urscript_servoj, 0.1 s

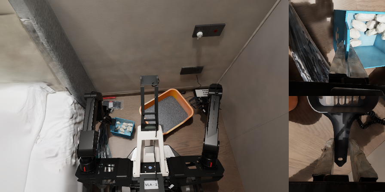R joints -23 131 -76 -13 19 -47, 348 -482 152, 13 5 -99, 52 -85 3, 23. L joints -4 133 -45 -49 -13 11, 274 275 135, 14 -25 -96, -25 -95 20, 3. Camera -161 28 1447, 45 -1 -89, -3 -100 0
servoj([-0.4018, 2.2891, -1.3320, -0.2298, 0.3296, -0.8138]) # right
rq_move(197) # right
servoj([-0.0613, 2.3191, -0.7813, -0.8627, -0.2258, 0.1976]) # left
rq_move(247) # left

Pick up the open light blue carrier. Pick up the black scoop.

servoj([-0.3922, 2.4225, -1.3819, -0.3341, 0.3513, -0.7976]) # right
rq_move(255) # right
servoj([-0.0622, 2.3166, -0.7895, -0.8364, -0.2116, 0.1975]) # left
rq_move(255) # left
